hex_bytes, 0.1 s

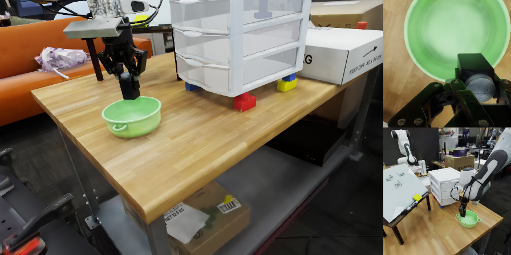R -186 216 648, 3 100 4, -94 2 34, 36. Camera 321, -4 49 87, 100 9 0

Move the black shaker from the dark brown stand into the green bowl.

82D7DB7FF800800800FFF
